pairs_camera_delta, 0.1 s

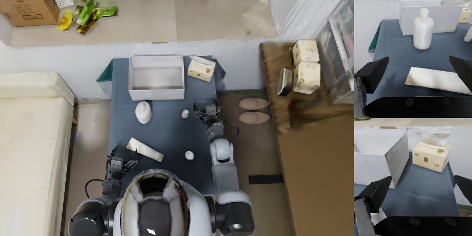R 134 -92 1246, -20 -78 60, 98 -19 9, 98. L -240 141 1176, 17 -77 61, 98 16 -8, 95. Camera 1258, 1 -34 -94

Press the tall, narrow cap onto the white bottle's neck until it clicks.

L: position x=+47 y=-27 z=+22 rotation rx=+0.3 ry=+2.7 rz=+6.5 grip=-21
